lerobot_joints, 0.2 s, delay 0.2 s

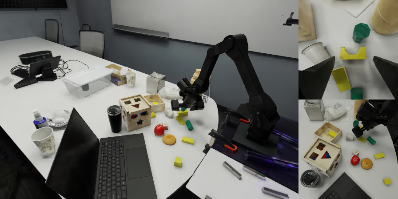R joints -15 131 51 16 15 28, 372 -145 53, 34 -36 -87, -72 -69 0, 78. Camera 58 607 618, 52 -67 -53, -78 -63 2
{"j1.pos": -14.9, "j2.pos": 131.0, "j3.pos": 50.9, "j4.pos": 16.0, "j5.pos": 15.1, "j6.pos": 27.9, "grip.pos": 91}

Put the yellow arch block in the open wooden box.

{"j1.pos": -16.2, "j2.pos": 137.6, "j3.pos": 55.3, "j4.pos": 18.5, "j5.pos": 14.5, "j6.pos": 26.6, "grip.pos": 58}
